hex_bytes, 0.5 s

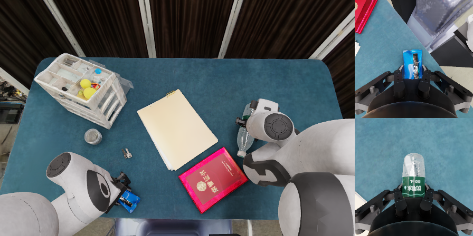R 291 823 280, 11 94 33, 95 0 -32, 56. L -203 834 12, 27 94 -20, -61 0 -79, 49. Camera 856, 0 93 35, 100 0 0

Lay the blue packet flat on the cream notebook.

800800800800800800D068017FD8007FD8017FA6C6
